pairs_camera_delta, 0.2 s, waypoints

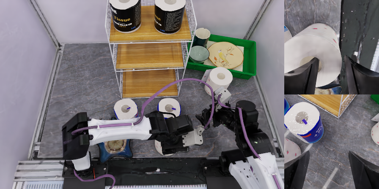R 258 66 842, -51 -42 75, 81 -52 27, 76. L 120 210 847, 43 45 79, 1 87 -50, 46. Camera 956, -3 -49 -87

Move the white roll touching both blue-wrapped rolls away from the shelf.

R: position x=+0 y=+0 z=-1 rotation rx=+0.1 ry=-0.1 rz=+0.1 grip=+1 | L: position x=+1 y=+3 z=+6 rotation rx=+0.1 ry=+0.1 rz=+0.0 grip=+1
